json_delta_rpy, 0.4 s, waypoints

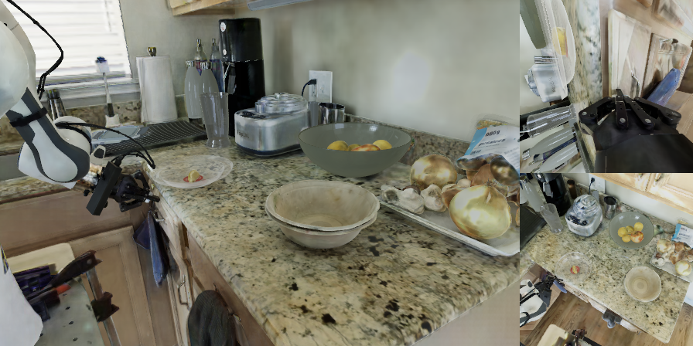R 373 470 -64, 83 -8 -55, -55 8 -83, 0. Camera 108 -485 360, 52 78 -36, 82 -57 -5

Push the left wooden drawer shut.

{"arm": {"position": {"x": 7.5, "y": 1.4, "z": -20.4}, "rotation": {"roll": -1.4, "pitch": 1.9, "yaw": 1.2}}}
